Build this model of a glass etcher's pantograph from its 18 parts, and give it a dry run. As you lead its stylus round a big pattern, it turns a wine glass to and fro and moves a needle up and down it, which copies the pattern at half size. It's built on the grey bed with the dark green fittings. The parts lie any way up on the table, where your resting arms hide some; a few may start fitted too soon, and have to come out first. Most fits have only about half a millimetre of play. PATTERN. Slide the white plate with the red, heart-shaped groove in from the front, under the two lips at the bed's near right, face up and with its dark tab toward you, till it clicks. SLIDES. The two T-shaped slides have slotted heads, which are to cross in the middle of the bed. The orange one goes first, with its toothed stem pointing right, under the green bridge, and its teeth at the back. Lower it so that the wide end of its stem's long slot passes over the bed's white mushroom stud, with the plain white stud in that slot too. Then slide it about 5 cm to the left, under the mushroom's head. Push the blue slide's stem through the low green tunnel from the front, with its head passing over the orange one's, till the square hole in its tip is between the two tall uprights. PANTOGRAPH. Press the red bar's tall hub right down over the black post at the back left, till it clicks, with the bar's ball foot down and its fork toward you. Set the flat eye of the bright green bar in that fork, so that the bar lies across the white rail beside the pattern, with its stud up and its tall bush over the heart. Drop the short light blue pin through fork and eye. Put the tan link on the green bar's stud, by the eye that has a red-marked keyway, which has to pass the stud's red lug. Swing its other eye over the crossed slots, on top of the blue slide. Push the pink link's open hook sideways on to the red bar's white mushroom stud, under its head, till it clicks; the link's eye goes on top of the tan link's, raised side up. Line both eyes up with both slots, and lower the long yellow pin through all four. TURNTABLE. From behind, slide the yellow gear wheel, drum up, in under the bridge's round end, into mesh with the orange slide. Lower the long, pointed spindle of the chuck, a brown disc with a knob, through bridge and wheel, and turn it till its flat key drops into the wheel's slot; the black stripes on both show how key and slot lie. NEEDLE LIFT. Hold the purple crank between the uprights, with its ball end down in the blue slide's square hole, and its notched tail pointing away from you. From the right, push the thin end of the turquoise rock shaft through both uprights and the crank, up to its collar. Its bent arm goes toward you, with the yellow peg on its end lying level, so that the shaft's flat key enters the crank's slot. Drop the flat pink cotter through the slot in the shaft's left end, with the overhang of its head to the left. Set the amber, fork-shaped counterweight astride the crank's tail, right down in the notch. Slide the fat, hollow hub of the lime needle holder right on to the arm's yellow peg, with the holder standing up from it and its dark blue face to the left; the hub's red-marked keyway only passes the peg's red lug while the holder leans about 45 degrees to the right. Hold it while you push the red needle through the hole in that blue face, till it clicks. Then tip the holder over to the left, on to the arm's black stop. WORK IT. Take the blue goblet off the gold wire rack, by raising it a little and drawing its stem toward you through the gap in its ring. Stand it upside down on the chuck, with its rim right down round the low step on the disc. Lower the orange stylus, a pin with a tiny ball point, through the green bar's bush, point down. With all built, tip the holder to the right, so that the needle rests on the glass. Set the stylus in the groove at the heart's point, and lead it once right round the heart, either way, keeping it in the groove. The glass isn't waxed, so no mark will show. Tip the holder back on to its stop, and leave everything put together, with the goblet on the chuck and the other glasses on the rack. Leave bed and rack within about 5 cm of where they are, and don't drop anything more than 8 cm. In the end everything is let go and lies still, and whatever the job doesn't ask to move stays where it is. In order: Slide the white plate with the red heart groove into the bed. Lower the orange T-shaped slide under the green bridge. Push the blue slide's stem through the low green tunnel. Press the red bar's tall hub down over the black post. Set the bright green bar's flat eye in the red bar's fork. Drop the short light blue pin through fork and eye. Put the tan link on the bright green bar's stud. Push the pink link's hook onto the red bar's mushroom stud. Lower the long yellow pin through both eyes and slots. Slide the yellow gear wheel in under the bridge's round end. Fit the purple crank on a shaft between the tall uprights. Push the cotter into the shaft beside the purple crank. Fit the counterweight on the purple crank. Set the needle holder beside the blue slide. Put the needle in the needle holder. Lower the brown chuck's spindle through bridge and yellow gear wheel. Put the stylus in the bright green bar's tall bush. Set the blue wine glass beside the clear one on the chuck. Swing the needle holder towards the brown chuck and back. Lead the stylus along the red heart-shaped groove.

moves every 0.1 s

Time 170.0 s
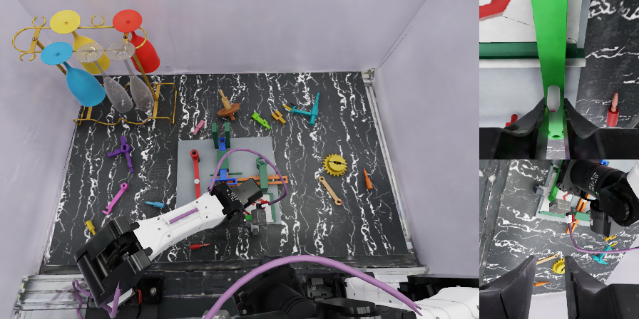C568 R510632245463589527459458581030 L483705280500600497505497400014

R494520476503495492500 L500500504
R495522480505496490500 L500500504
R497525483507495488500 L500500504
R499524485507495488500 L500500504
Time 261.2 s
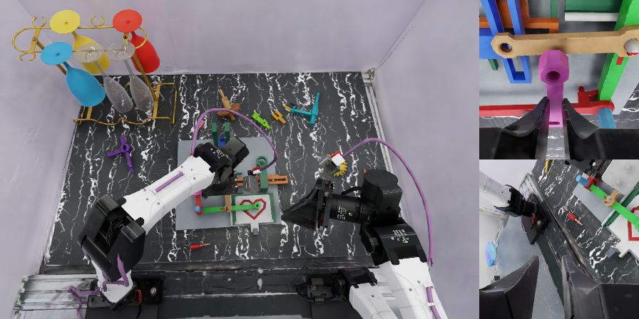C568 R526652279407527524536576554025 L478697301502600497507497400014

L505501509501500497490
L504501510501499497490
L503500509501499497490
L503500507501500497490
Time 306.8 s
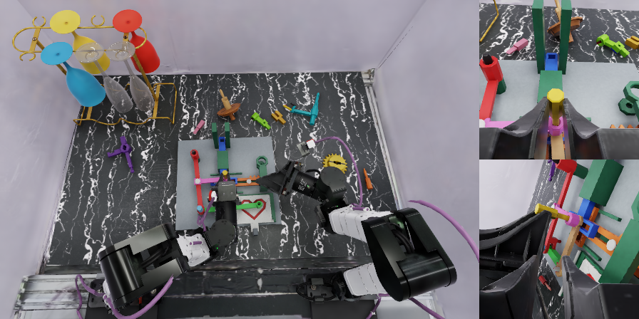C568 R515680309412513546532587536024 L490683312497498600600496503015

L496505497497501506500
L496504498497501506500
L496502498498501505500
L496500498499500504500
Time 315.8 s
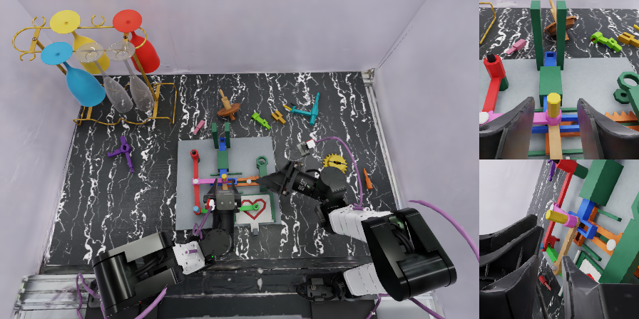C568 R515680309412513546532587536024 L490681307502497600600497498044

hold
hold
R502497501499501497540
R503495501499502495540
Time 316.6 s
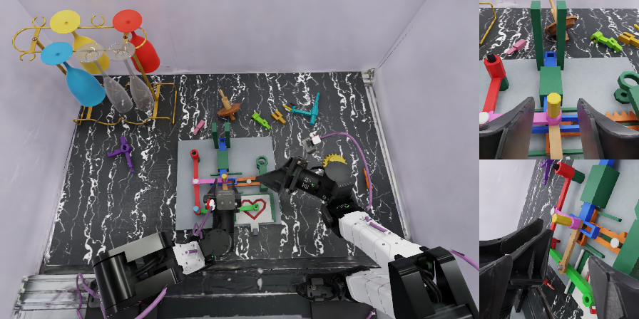C568 R517671309417522551543583534077 L490681307502497600600498498044

R538496512492512473500
R547506510489512472500
R544514506489510477500
R545516504490509479500
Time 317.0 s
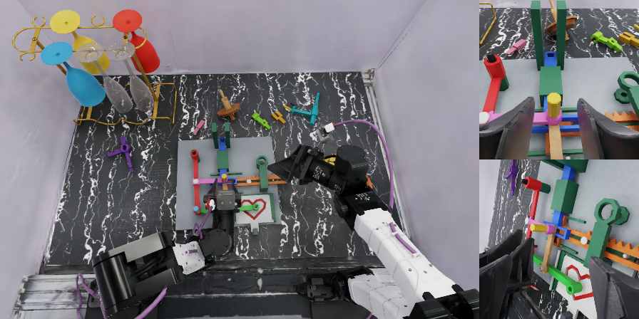C568 R527669314430541559563574523077 L490681307502497600600498498044

R545513503492507480500
R550506507494507480500
R552502511497506481500
R551505510497505481500
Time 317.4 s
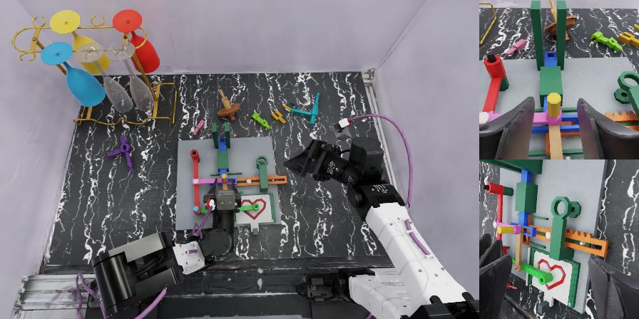C568 R541670318444555562576563513077 L490681307502497600600498498044

R550511508495504482500
R537511504495503486500
R538510505496503486500
R539509506497503485500
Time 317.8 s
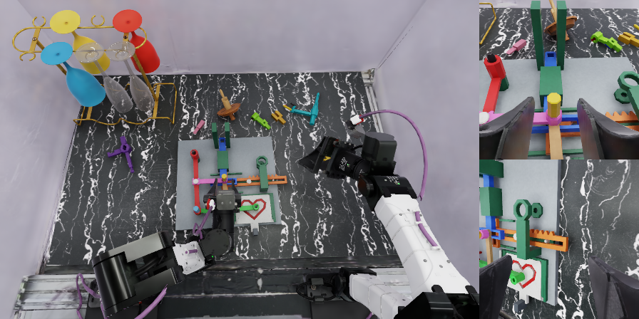C568 R553674320455564562584554506077 L490681307502497600600498498044

R547510510497504483500
R539507509498504486500
R538510509498504484500
R538512508497504483500
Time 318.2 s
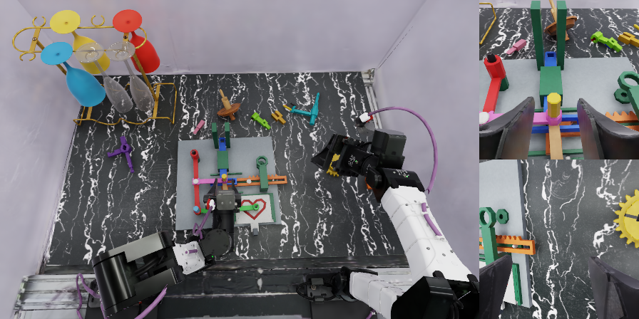C568 R563678323467571562590543500077 L490681307502497600600498498044

R541512510497505482500
R542515511497507481500
R539515509497507480500
R532513508498506482500
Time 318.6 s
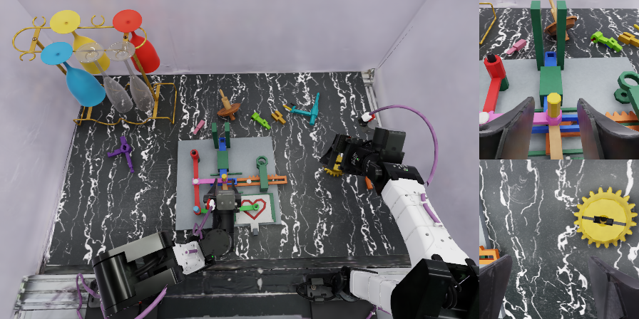C568 R573684324482578560596528492077 L490681307502497600600498498044

R528512509499506483500
R524509510500505484500
R521509509500505485500
R515507507500503488500
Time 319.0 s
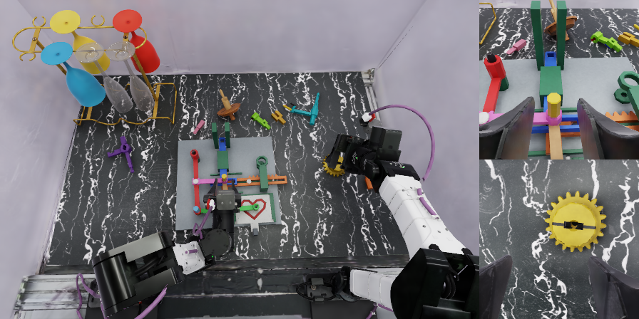C568 R579688326496580559598516486077 L490681307502497600600498498044

R511506505500503490500
R510507504500502491500
R510509503499503491500
R509510502498502492500
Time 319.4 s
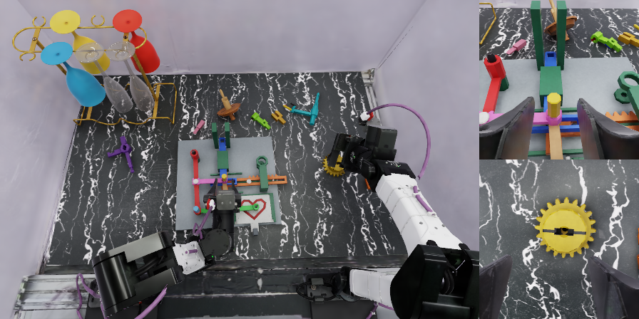C568 R580689327503580559598509483077 L490681307502497600600498498044

R508511501498502492500
R508510500498503492500
R507508500499502493500
R505505500499501495500
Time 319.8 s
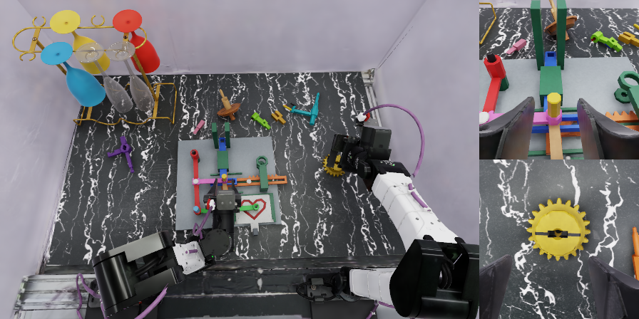C568 R581691328508581558598504482077 L490681307502497600600498498044

R505504500499501496500
R504503500
R503503500
R502503500
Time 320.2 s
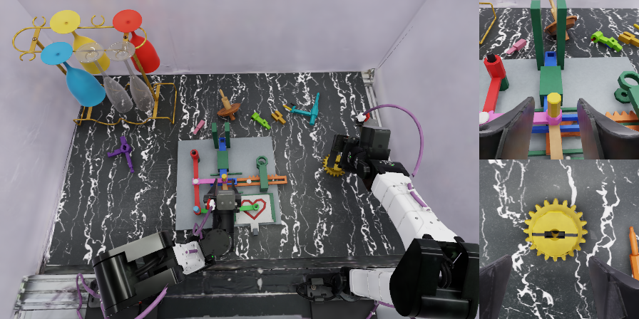C568 R582692328510581558598502481077 L490681307502497600600498498044

R502502500
R502501500
hold
hold
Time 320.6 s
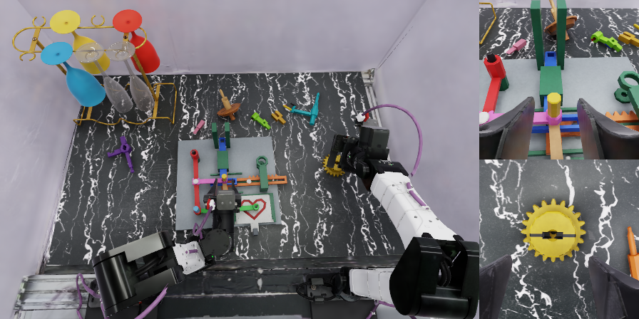C568 R582692328511581558598501481077 L490681307502497600600498498044

hold
hold
R500506503
R501512506499500501500
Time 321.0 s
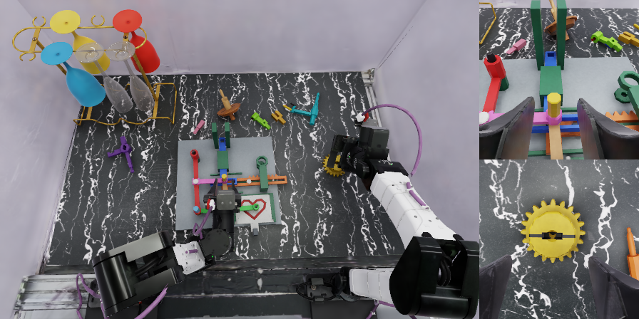C568 R583693328511581558598501481077 L490681307502497600600498498044

R502517508498500501500
R502518508497500501500
R501515508497500501500
R501510508498501501500
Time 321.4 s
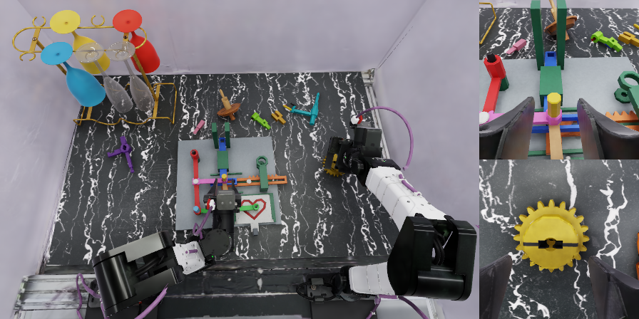C568 R583701328510585552598500481077 L490681307502497600600498498044

R501503509
R502499510501501500500
R502497512501501500500
R502498512
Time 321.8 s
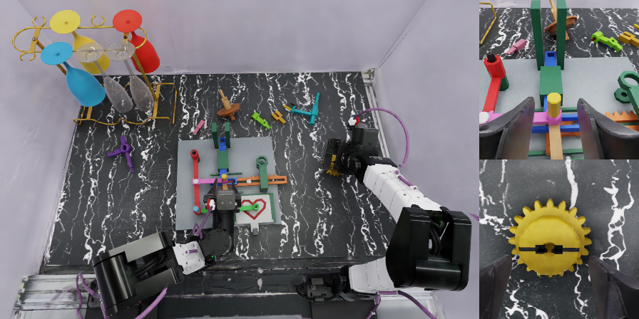C568 R583704329510586550598499481077 L490681307502497600600498498044

R502498511
R501499509500500501500
R501499510
R501498510
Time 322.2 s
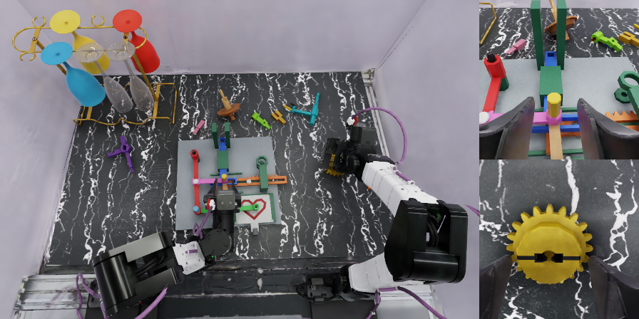C568 R583706330510587548598499481077 L490681307502497600600498498044

R501496508
R501495506
R501495505
R501495505
R500495505
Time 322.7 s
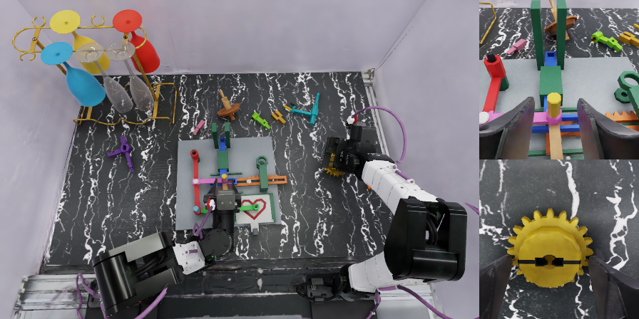C568 R583706331510587549598499481077 L490681307502497600600498498044

R500496504
R499498502
hold
R498501498
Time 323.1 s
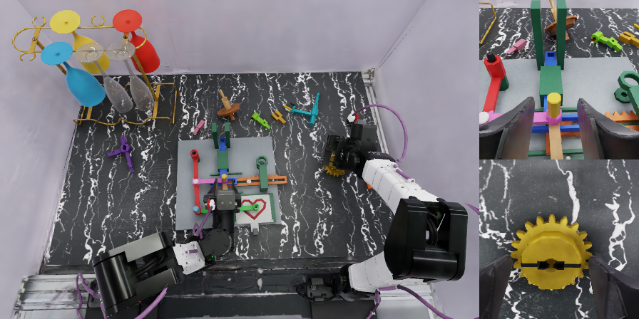C568 R583705332510586550598500481077 L490681307502497600600498498044

R499501498
R499501498
hold
hold
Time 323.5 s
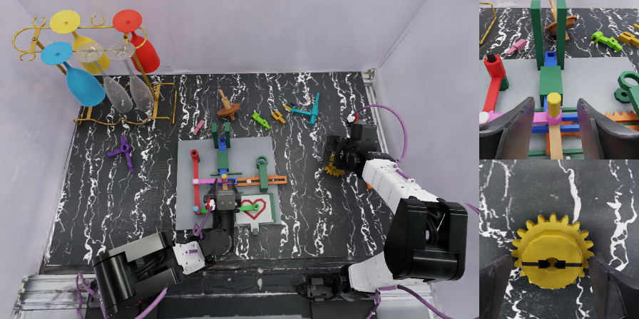C568 R583705332509586550598500481077 L490681307502497600600498498044

R500500499499501500460
R500500499499501500460
R500500500500501500460
R501500500500501500460
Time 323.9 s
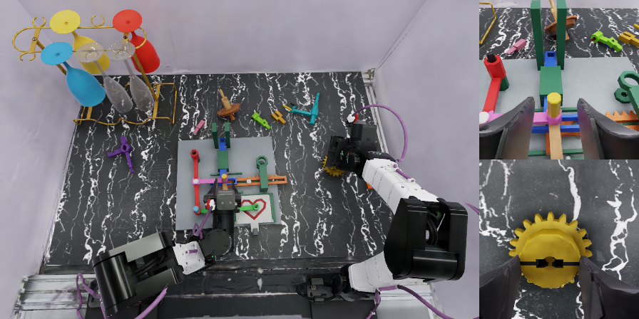C568 R583705331509587549598500481056 L490681307502497600600498498044

R501500500500501500460
R501500500500501500460
R500492500 L500497500501502501500
R500484500 L500494500502504503500
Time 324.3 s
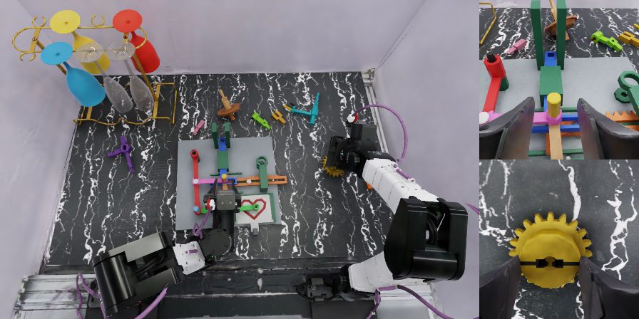C568 R583705331509587548598500481056 L490681307502497600600498498044

R493480503 L500490501503508507500
R486476507 L500485501505511510500
R473476512504501500490 L498479503506514512500
R462478515504501500490 L498470504508515511500
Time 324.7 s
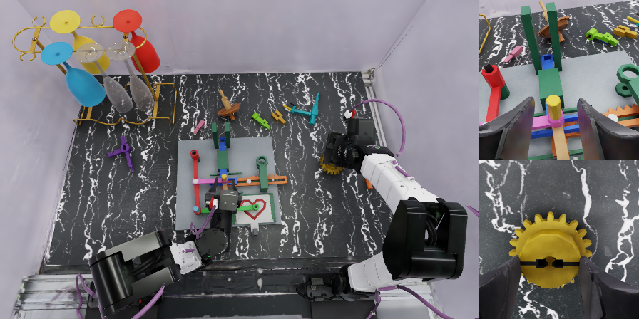C568 R578701332508588547598500483056 L490680308511496599599509489044

R461480515505502500490 L500467504509516509500
R462481516505504500490 L501470503509516509500
R464484517504505500490 L502476503508516511500
R463487517503506500490 L502477503508516512500
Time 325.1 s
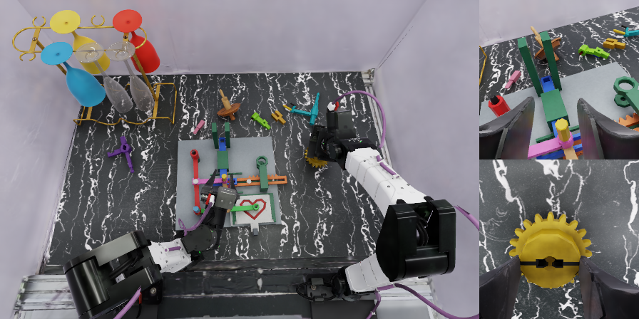C568 R564696337506586550599502484056 L490672310525490596596517477044

R473492513502505500490 L502482502506513510500
R473492511502506500490 L501484502506513510500
R472491511502506500490 L501486503505514511500
R465488515502505499490 L500486505505515513500
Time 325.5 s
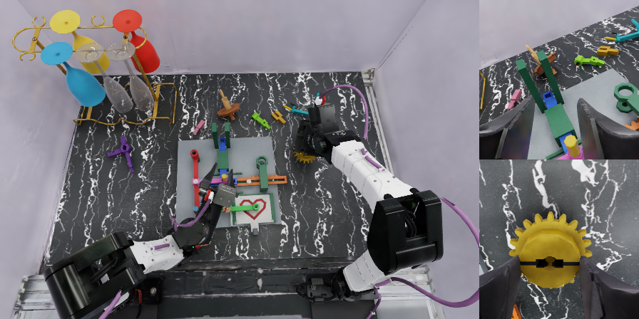C568 R554695341507586550598503483056 L490667312536488593591526468044

R470489514503504499490 L500487503505512511500
R470490512503504500490 L502488502505513511500
R472491511502505499490 L503491503505514512500
R466490514502505499490 L501490506506515513500
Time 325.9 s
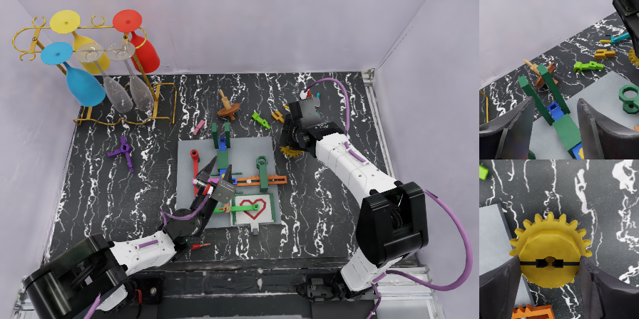C568 R543692345506586552598504482056 L490664315546488588585536460044

R473490513503505499490 L500489504505512510500
R470490511503504500490 L502486504506514510500
R472490510502505499490 L504485506507516511500
R474490512502505499490 L503484508507515511500
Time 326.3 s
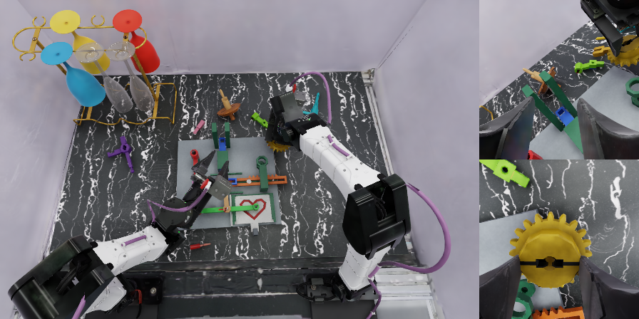C568 R532690349505585553598505482056 L488664318557491582575546453044

R470490513503505499490 L503480511509517512500
R469490510502504499490 L507477511511521513500
R473490510502504499490 L507479512512523515500
R476491510502504499490 L506482512513524516500
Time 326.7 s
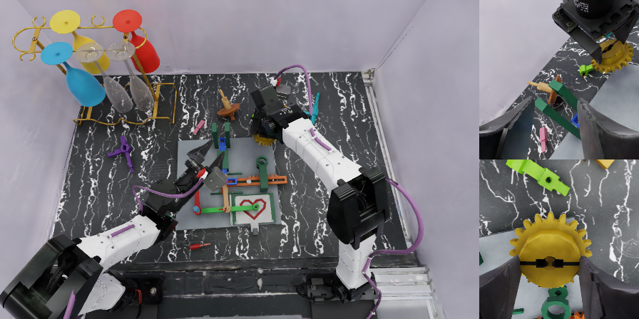C568 R521688352504584554598507482056 L486661324569495572561558446044

R486494505502504498490 L509489507513526517500
R493496503501504498490 L510495504512527517500
R499501500501504497490 L509504502511526517500
R502504500501504497490 L509511501510525517500
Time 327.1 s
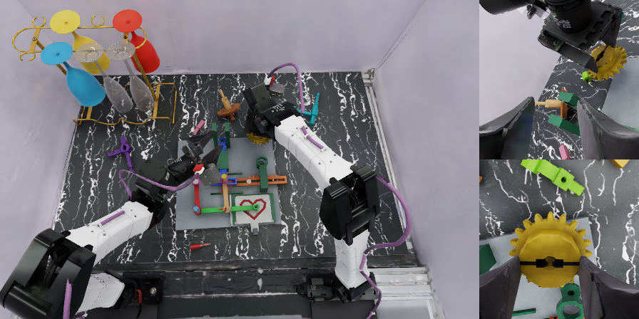C568 R517688353505585553598506481056 L486660328583500556539571441044

R502509499501503497490 L508514498509523516500
R502512498500503497490 L507512497509521515500
R502516496499502496490 L506510496508518512500
R502520495499502496490 L505508497507516510500
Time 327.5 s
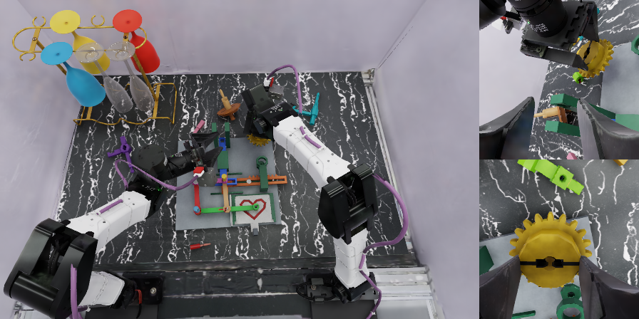C568 R517690353506585552598505480056 L487665328591509540518579441044

R503522495499502496490 L504507497505512508500
R502521495499502497490 L502505498504510506500
R502515498501502497490 L502502498503507504500
R502512498501502498490 L501499500503505503500
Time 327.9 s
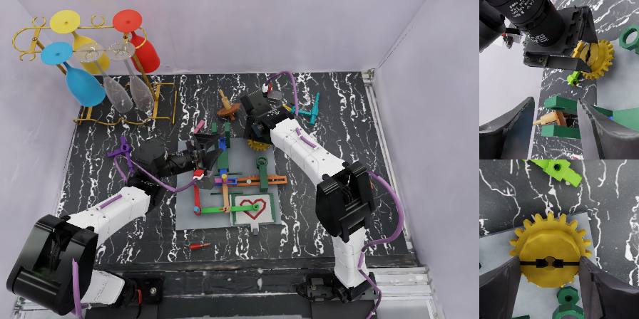C568 R518695351508587549598502480056 L488667328593514533509581442044

R501510497501501497490 L501498500502503502500
R501510496501501497490 L500497501
R501509494501501497490 L500496501
R502508492501501497490 L500495502
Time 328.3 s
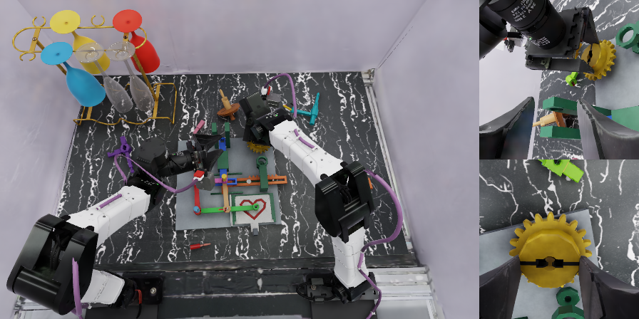C568 R518698349508588548598501480056 L488668328594515531506582443044

R503506494501501497490 L500495502
R503501497502502498490 L500496501
R502497501503502498490
R502497501503502499490
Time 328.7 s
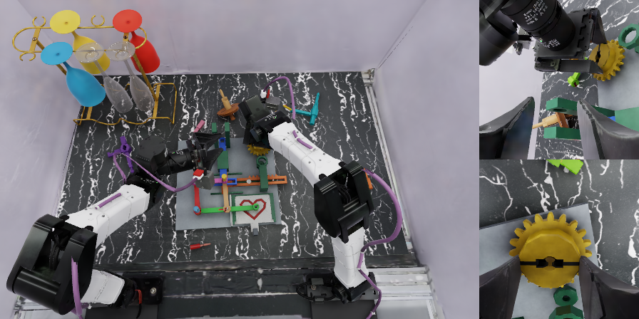C568 R518699348509588546598500481056 L488667328594515531506582443044

R502497501503502499490
R502497501503502498490
R502497501503502499490
R501496501503501499490
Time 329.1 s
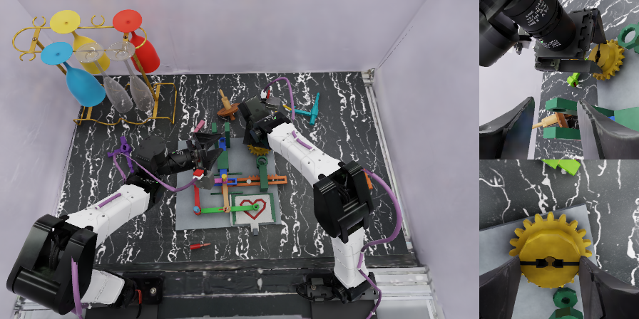C568 R518700348511588547598499480056 L488667328594515531506582443044

R501496500
R500494501
R499492502
R498491502
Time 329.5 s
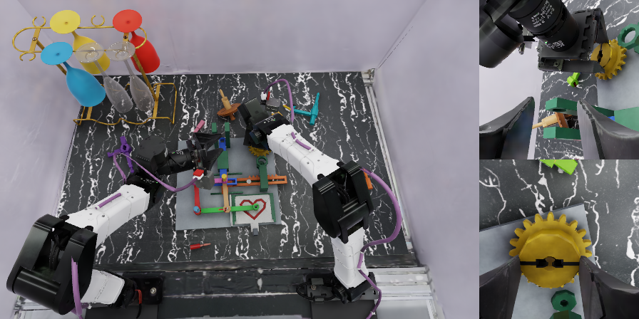C568 R519701348512587548598498479056 L488667328594515531506582443044

R499492502
R499493501
R499497501
hold
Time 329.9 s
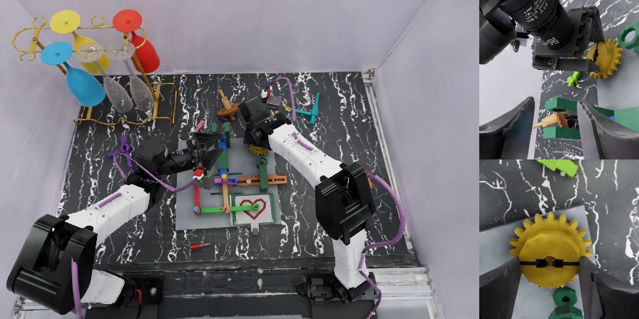C568 R518698348511586549598500479056 L488667328594515531506582443044

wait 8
R499501499
R498501499501500501490
R498502496
R498502493
R499503489500499500490
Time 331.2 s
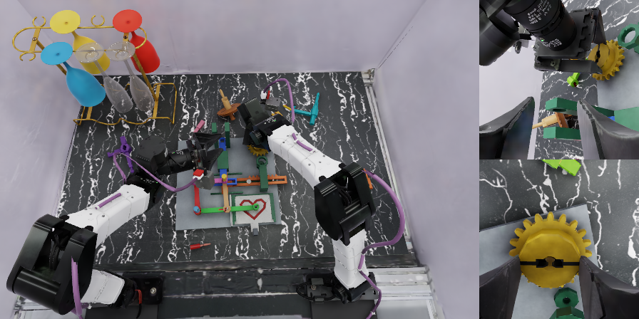C568 R518700347511587549598500480056 L488667328594515531506582443044

R499500488
R499496491
R500494493
R500495494
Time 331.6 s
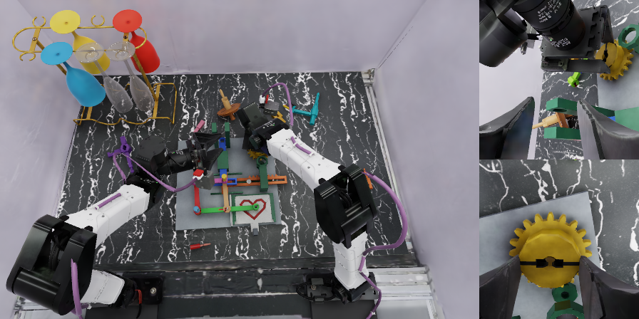C568 R517701344510587549598499481056 L488667328594515531506582443044

R501497494
R501498493
R501498492
R502498491
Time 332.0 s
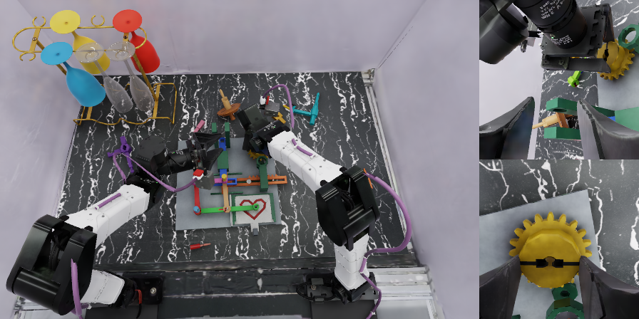C568 R517700344510586550598500481056 L488667328594515531506582443044

R502498489
R502499487
R502500486
R502501485
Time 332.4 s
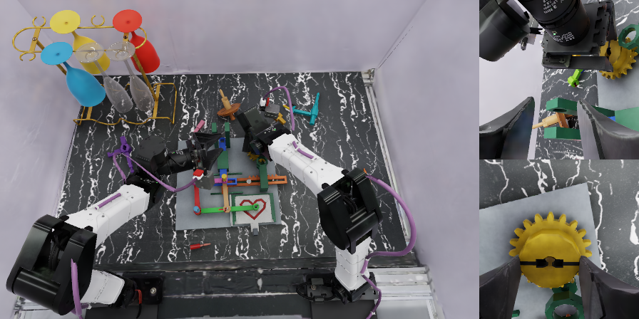C568 R517700342509586551598500481056 L488667328594515531506582443044

R503500486
R503500485
R503500486
R503501485499501500490
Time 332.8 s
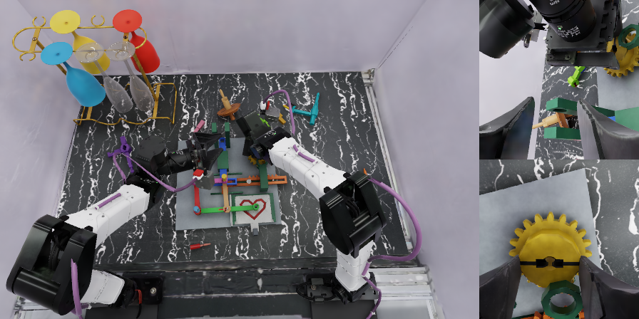C568 R517700339510586550598500481056 L488667328594515531506582443044

R503500486
R503500490
R503500489
R503500489
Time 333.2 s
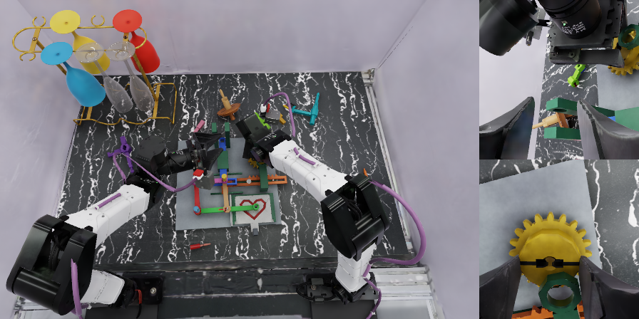C568 R518700337510586549598500481056 L488667328594515531506582443044

R503500489
R503500489
R503501491499501500490
R503500492
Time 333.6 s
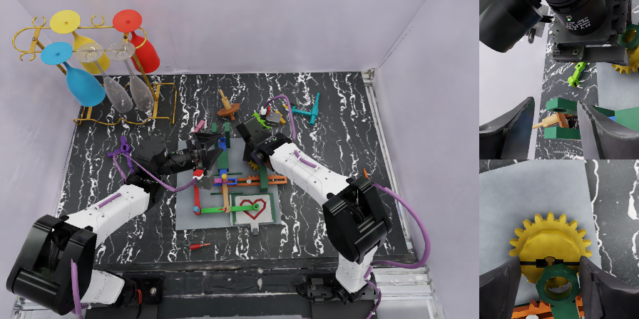C568 R518700335509587549598500481056 L488667328594515531506582443044

R503500494
R503500494
R503500494
R503500494
R503500494
R502500496
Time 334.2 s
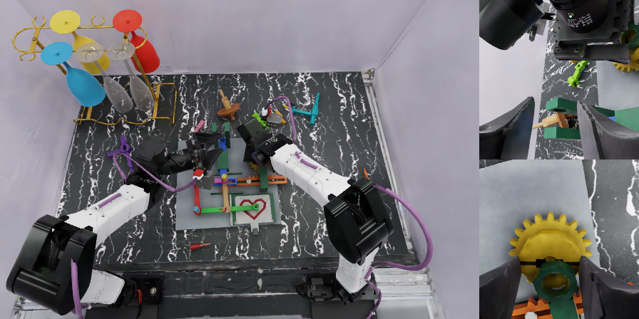C568 R518700334510587549598500480056 L488667328594515531506582443044

R502501497
R501500499
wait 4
R500500499501501500490
R501500498
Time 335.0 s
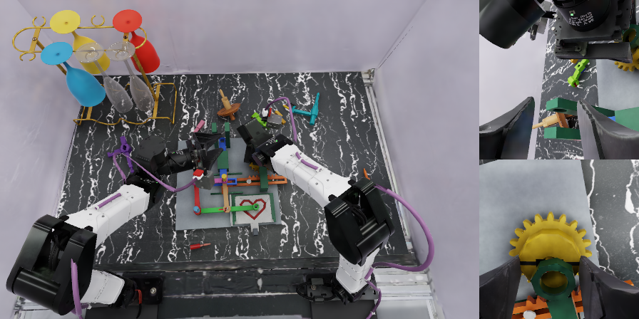C568 R518700333510587549598500480056 L488667328594515531506582443044

R502501496
R501501496
R501501497
R500501498
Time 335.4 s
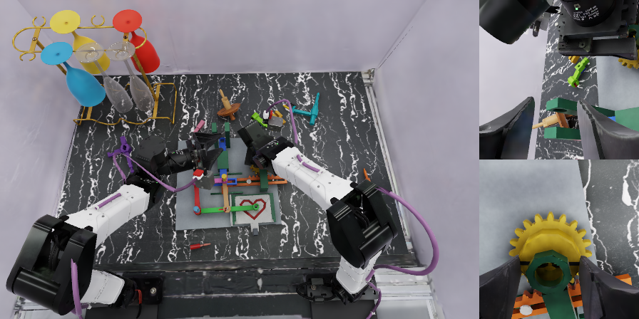C568 R519700331510587548598500480056 L488667328594514531506582443044

R500501498
R499501498
R499501499501500500490
hold
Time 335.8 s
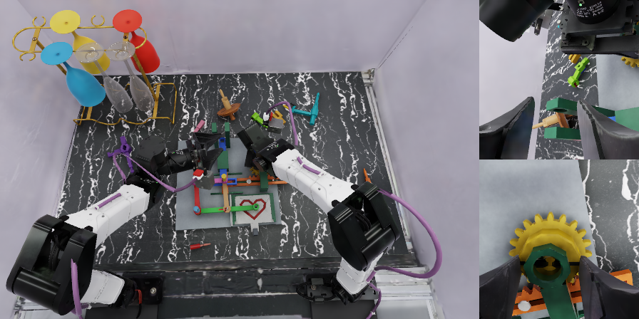C568 R519700329510587548598500480056 L488667328594514531506582443044

R500502502
R500502502
R500501502
R500501502
R500501502
R500501502
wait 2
